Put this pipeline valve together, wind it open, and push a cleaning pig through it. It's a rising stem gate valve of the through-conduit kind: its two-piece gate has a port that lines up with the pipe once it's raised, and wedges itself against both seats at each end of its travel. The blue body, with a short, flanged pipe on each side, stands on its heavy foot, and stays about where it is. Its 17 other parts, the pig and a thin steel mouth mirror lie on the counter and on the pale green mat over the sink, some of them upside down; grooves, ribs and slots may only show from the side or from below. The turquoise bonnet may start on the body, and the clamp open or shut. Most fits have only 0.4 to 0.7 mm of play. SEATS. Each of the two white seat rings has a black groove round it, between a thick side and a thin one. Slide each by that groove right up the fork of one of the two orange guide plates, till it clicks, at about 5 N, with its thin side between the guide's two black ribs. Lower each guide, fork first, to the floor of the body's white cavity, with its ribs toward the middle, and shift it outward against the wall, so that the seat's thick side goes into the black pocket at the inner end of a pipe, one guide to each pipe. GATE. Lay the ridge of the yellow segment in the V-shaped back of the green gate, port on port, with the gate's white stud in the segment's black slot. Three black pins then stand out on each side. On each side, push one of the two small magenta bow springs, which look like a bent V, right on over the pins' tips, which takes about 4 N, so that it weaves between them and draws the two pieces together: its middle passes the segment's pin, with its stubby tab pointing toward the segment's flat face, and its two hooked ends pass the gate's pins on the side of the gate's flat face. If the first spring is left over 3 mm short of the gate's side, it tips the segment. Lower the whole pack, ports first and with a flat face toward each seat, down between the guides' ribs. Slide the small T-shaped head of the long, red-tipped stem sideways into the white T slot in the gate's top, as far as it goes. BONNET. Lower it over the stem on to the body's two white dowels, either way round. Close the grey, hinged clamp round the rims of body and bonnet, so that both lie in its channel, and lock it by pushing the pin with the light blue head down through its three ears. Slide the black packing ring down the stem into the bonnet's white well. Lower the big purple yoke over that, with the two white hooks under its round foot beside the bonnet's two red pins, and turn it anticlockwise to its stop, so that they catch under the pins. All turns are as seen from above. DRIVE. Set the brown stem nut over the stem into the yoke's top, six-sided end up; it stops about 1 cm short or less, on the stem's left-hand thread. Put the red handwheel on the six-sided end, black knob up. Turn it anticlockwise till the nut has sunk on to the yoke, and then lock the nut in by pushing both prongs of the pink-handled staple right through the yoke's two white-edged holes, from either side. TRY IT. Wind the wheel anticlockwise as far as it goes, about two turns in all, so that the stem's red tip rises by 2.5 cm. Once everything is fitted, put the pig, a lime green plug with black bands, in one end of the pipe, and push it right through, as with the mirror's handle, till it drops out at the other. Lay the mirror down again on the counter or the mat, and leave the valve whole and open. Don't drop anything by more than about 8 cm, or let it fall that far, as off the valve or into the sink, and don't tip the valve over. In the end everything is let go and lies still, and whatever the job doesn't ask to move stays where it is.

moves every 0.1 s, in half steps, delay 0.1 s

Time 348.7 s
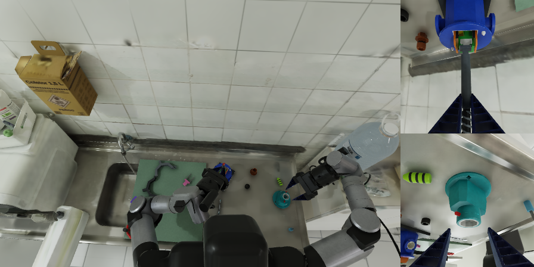C561 R604772314453586481540502408054e627697269 L522747340541564565416499554014e438740291

L500506500
L497508499498498501490
L496508500
L498508501
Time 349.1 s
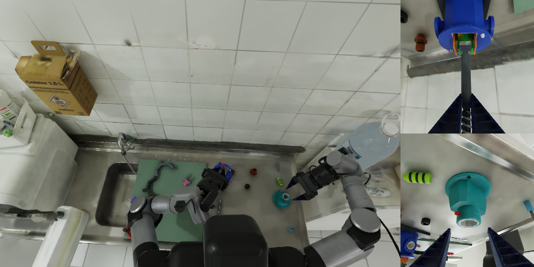C561 R604772314453586481540502408054e627696269 L522747340540564566415499553014e438740291

L500510500
L500512500
L500510500
L497506499
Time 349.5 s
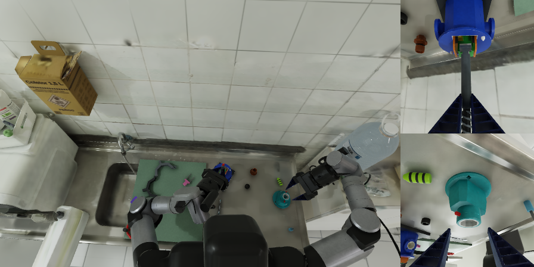C561 R604772314453586481540502408054e627696269 L522749340540564566415499553014e438741291

L497504499
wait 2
L500506500
L500508500
L498510501
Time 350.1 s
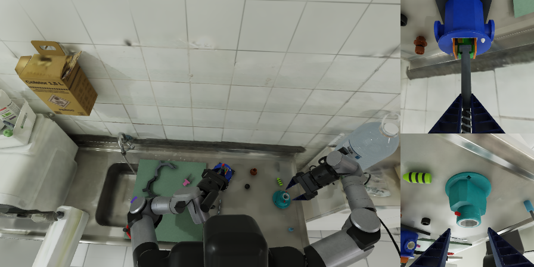C561 R604772314453586481540502408054e627696269 L522750340540564565415499553014e438741290

L498508501
L499504503
L503500505
L506500506e511506498
